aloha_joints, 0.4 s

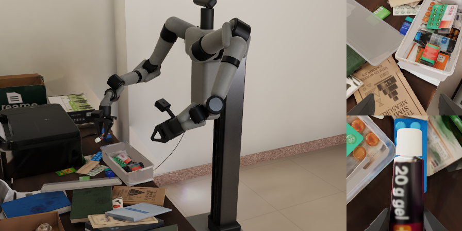R joints -21 25 -39 -104 -1 65 -38, 521 -37 98, 20 36 -91, 84 -54 -3, 25. L joints 3 122 -34 -107 72 -40 -50, 388 400 250, 46 -67 -58, -82 -57 0, 50. Torso joints 693. Base. Camera 787 1720 832, -31 -89 -34, -94 33 0
[0.047, 2.125, -0.601, -1.866, 1.260, -0.705, -0.865, 0.55, -0.364, 0.435, -0.684, -1.807, -0.025, 1.133, -0.661, 0.28, 0.693, 0.000, 0.000, 0.000]

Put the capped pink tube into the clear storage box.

[0.047, 2.125, -0.601, -1.866, 1.260, -0.705, -0.865, 0.55, -0.479, 0.441, -0.842, -1.731, -0.094, 0.944, -0.819, 0.22, 0.693, 0.000, 0.000, 0.000]
